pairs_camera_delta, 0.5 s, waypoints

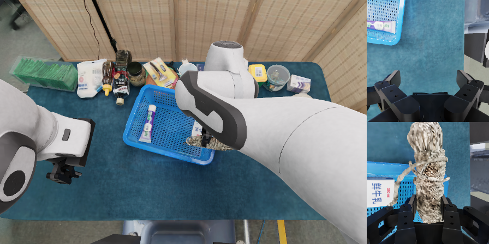R 73 55 709, -9 72 69, -15 67 -73, 34. L -262 88 535, 0 37 93, -7 93 -37, 85. Camera 843, 0 -37 -93

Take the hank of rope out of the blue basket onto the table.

R: position x=+189 y=+35 z=+11 rotation rx=+1.0 ry=-4.0 rz=-12.8 grip=-33
